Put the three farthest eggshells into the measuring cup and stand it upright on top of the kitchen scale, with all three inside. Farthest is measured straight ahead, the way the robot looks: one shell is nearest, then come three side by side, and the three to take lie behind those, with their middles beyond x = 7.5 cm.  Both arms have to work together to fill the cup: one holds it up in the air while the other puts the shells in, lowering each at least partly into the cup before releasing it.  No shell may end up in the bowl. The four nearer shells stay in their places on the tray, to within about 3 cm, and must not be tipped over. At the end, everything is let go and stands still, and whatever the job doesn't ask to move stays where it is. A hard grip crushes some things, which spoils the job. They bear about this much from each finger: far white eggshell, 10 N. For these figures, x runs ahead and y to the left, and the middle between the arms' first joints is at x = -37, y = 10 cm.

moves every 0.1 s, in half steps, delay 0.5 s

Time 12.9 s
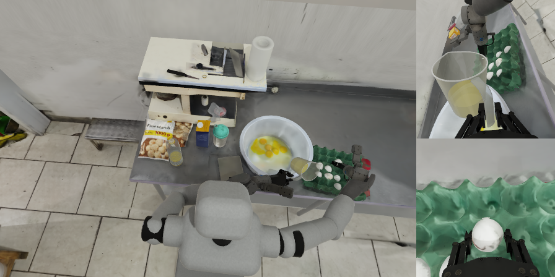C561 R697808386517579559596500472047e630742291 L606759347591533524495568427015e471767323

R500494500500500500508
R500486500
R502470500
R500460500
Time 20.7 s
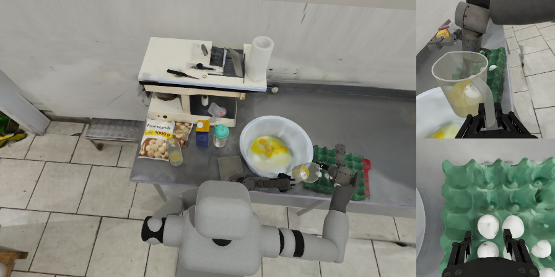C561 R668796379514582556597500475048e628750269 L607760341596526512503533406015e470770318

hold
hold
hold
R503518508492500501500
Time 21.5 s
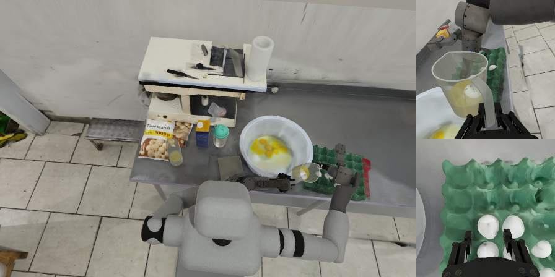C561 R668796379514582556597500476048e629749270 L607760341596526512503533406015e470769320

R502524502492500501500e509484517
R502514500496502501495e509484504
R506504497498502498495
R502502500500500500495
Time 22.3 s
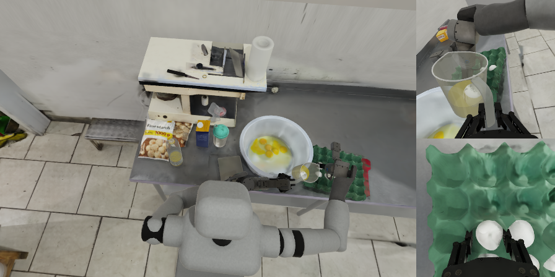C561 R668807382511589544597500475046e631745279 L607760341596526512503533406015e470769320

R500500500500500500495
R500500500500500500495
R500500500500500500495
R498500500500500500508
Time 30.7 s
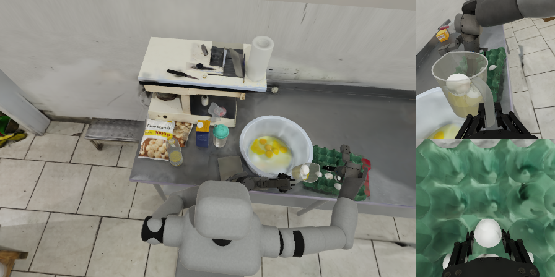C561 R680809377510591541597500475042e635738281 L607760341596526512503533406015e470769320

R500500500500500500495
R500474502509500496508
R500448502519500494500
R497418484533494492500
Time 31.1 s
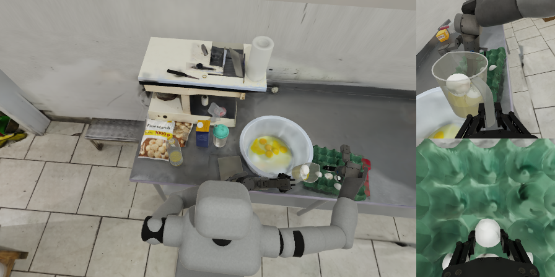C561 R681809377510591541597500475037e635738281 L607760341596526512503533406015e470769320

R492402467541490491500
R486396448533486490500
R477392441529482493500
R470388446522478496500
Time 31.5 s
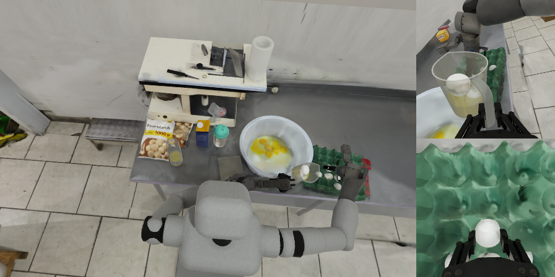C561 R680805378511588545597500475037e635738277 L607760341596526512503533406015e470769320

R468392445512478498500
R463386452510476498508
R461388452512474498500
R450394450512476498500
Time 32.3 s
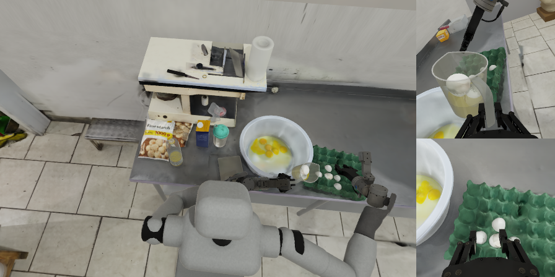C561 R670761363498565576600501502034e632733244 L607760341596526512503533406015e470769320

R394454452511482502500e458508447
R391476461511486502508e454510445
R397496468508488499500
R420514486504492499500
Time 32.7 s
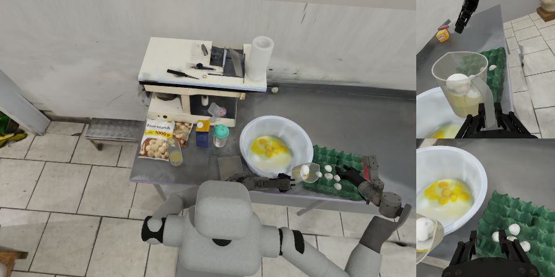C561 R655742353483558580598501520033e628732236 L607760341596526512503533406015e470769320

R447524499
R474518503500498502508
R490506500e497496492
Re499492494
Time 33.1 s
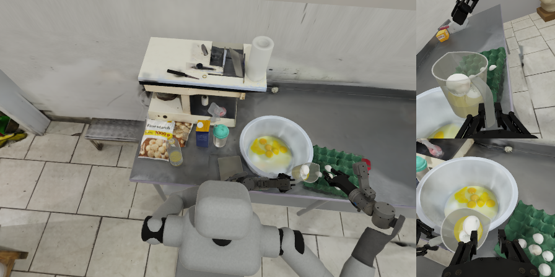C561 R637734346474552581595501530032e621735228 L607760341596526512503533406015e470769320

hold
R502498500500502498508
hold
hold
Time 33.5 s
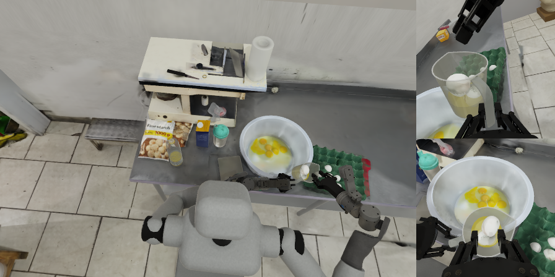C561 R625738344470550581594500534030e616738224 L607760341596526512503533406015e470769320

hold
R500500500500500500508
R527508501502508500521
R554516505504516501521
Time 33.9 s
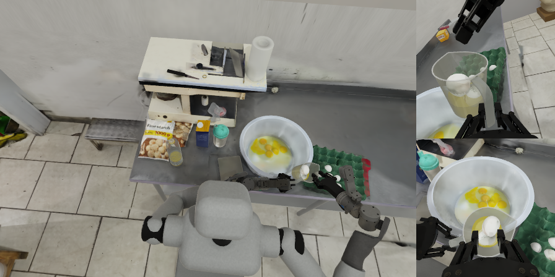C561 R625738344471550581594500534028e616737224 L607760341596526512503533406015e470769320

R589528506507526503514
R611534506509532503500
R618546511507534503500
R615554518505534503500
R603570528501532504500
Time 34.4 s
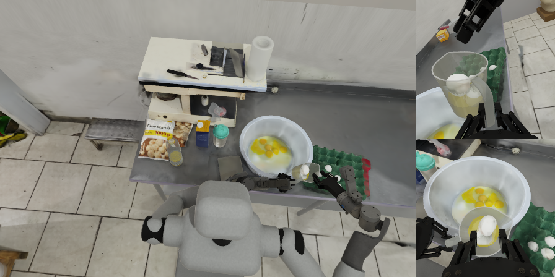C561 R628738344474550583595499530039e615738224 L607760341596526512503533406015e470769320

R592582536498528502500
R570594548494522503500
R555602555491520504500
R541608560486516502500
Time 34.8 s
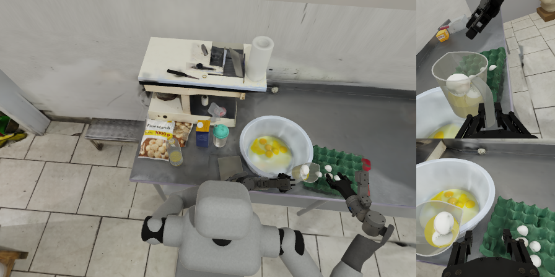C561 R651746346493545589600499508047e613743225 L607760341596526512503533406015e470769320

R534608563484514503500
R530604566475512507500e535516583
R528600566467510508500e546502599
R526570564461504509500
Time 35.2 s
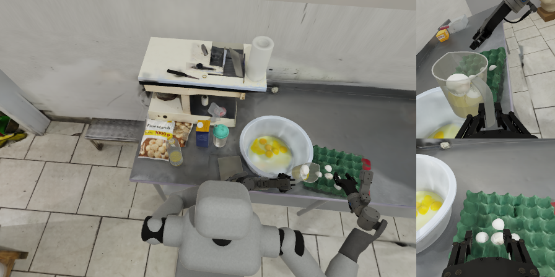C561 R667761353509547588599500490047e615747231 L607760341596526512503533406015e470769320

R520554555453502511500
R520526543463502507500
R514512532474500505500
R505504517489500504500
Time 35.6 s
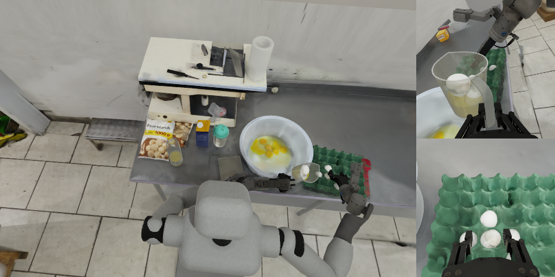C561 R676787365518562576597500477047e622750247 L607760341596526512503533406015e470769320

R505498507
hold
hold
hold
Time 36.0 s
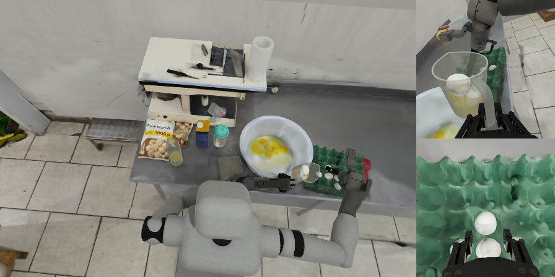C561 R680797374514582555597500475047e633743266 L607760341596526512503533406015e470769320

hold
R500518510492500501500
R500536520487500504500
R500540520485500505500
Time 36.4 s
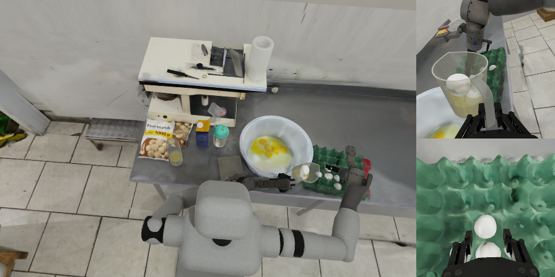C561 R680798376514584553597500475047e634741271 L607760341596526512503533406015e470769320

R501538514485500505500
R497530509489500504500
R499524506494500501500
R498514502498500500495
R498506502500500500495
R498500502500500500495
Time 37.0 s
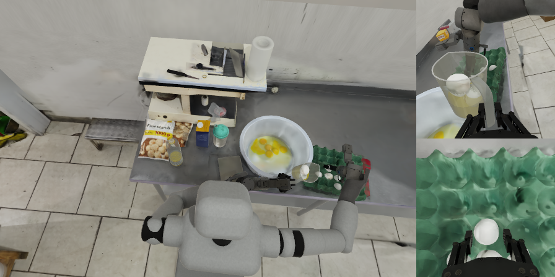C561 R680805378511589545597500476047e634740279 L607760341596526512503533406015e470769320

R498500502500500500495e504490499
R500502500500500500495e506490499
R504500497500500498495
R500500500500500500495
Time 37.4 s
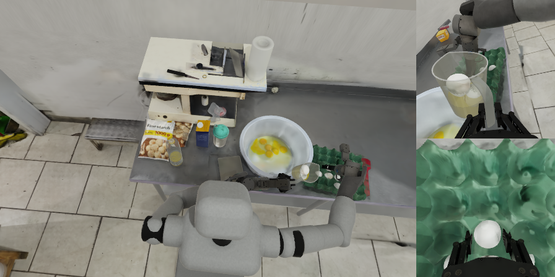C561 R680809379511591541597500475045e633740283 L607760341596526512503533406015e470769320

R496502501500500502495
R498502500500500502495
R500500500500500500495
R500500500500500500508
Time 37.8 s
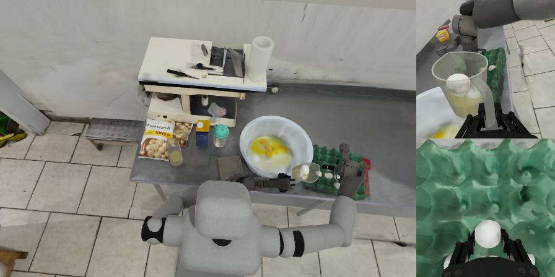C561 R680809379511591541597500475038e634739283 L607760341596526512503533406015e470769320

hold
hold
R500494500
R500488500
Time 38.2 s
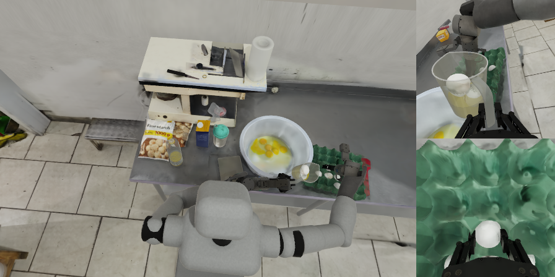C561 R680809379510591541597500475037e634739283 L607760341596526512503533406015e470769320

R500480500
R498474502
R500482502
R498492502
R498496502
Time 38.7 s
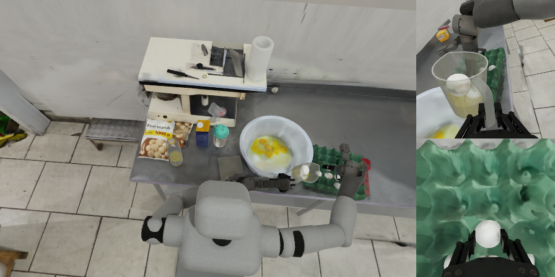C561 R680808379510591541597500475037e634738283 L607760341596526512503533406015e470769320

hold
hold
hold
R500482502509500496500
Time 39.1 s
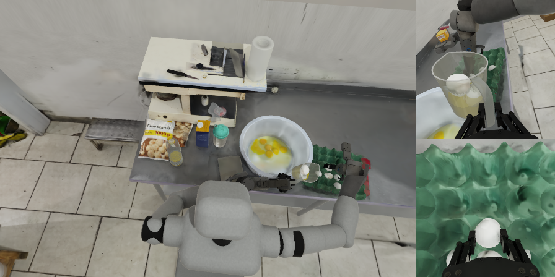C561 R680805379510591541597500475037e635737282 L607760341596526512503533406015e470769320

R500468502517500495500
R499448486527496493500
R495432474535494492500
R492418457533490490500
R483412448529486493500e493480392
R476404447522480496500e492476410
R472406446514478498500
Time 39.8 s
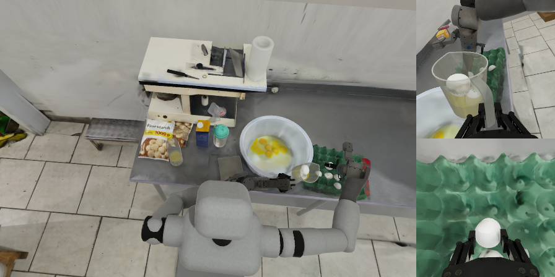C561 R680800380512586550597501476037e635738276 L607760341596526512503533406015e470769320

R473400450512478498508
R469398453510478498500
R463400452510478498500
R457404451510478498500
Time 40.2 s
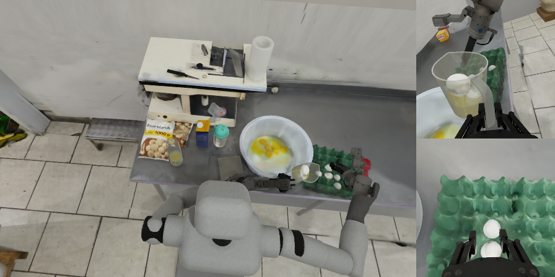C561 R678783375511572568598501483035e635736257 L607760341596526512503533406015e470769320

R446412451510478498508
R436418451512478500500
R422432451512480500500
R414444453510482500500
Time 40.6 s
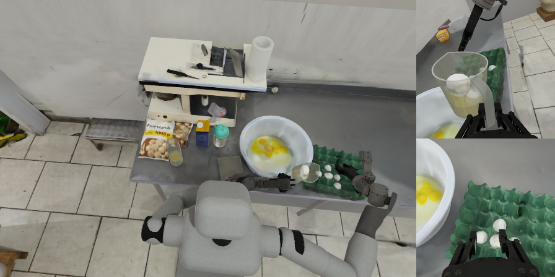C561 R669760364497565576600501502034e633732245 L607760341596526512503533406015e470769320

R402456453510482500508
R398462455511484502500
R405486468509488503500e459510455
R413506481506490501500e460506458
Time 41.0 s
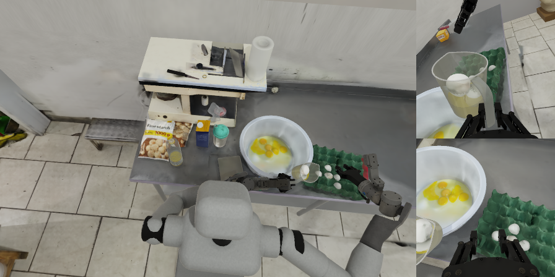C561 R657742354484558580598501519032e629732237 L607760341596526512503533406015e470769320

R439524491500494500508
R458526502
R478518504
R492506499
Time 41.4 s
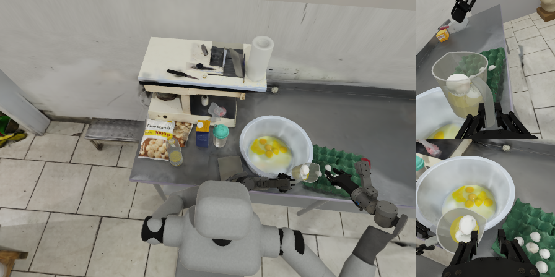C561 R637733346474552581595500531031e622736229 L607760341596526512503533406015e470769320

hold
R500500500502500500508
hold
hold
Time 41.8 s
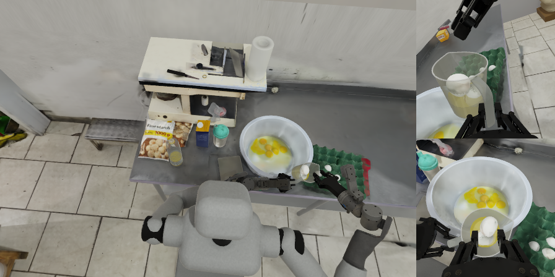C561 R626737344471551581594500534029e617737225 L607760341596526512503533406015e470769320

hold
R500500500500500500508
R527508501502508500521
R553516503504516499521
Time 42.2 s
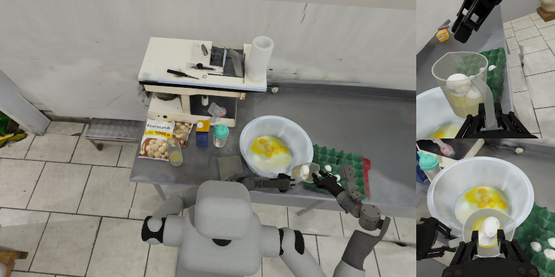C561 R625737344471550581594500534029e616738224 L607760341596526512503533406015e470769320

R590528504506526501514
R611534506509532503500
R620548511507536505500
R617556517505536503500
R605572528500532502500
R592582536498530502500
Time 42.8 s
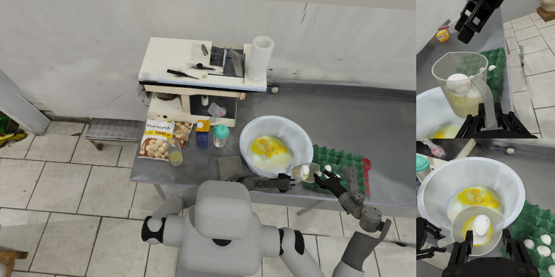C561 R630739345475549583596499529045e615739224 L607760341596526512503533406015e470769320

R569596546492524503500
R554602553489520504500
R541606560487516504500
R533610561485514505500
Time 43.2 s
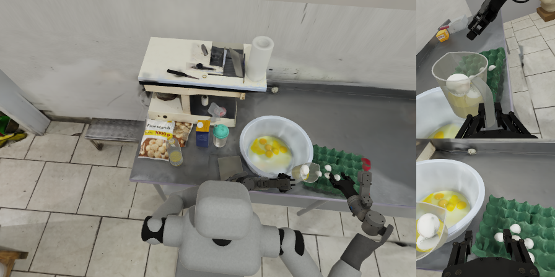C561 R653748347496545589600499505047e613744226 L607760341596526512503533406015e470769320

R530606564474512505500e535514581
R530600564467510506500e546500597
R526570562461506509500
R522556553453502512500
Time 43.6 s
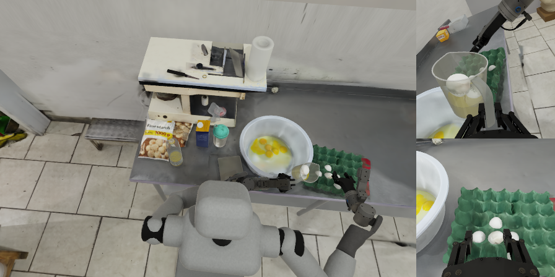C561 R671769357514550585599500484047e617749236 L607760341596526512503533406015e470769320

R520528541463500509500
R518514529472500505500
R509506517486500502500
R505496507
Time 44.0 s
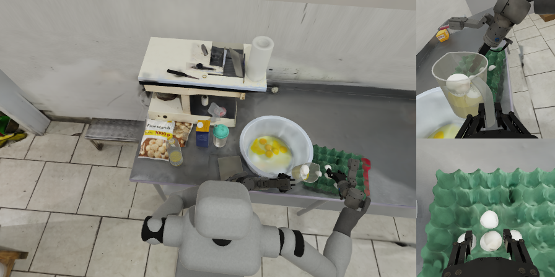C561 R676791369518568572597500476047e624750252 L607760341596526512503533406015e470769320

hold
hold
hold
hold
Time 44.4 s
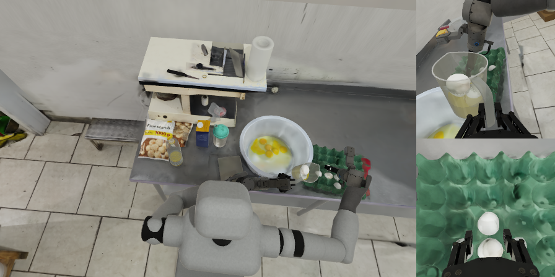C561 R679798376513584553597500476047e633742269 L607760341596526512503533406015e470769320

R505512503494502503500
R506524509489502504500
R506534513485500505500
R507540515483500505500
R506532509488502502500
R499522508494500501500
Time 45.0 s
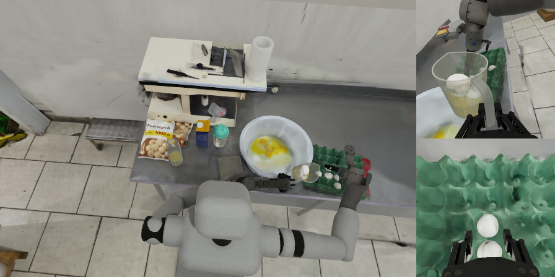C561 R680798376513584552597500476047e634741272 L607760341596526512503533406015e470769320

R500520502
R498518502
R498510500
R500504500e504492499
